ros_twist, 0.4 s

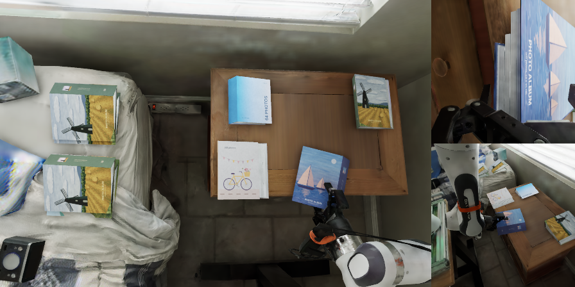R 398 -83 -24, 79 4 -61, 60 -16 78, 87. Camera 427 323 876, 15 -9 -98, -5 -100 8

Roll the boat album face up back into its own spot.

twist: {linear: {x: 0.000, y: 0.001, z: 0.000}, angular: {x: 0.01, y: 0.00, z: 0.01}}
gripper: {position: 0.087}
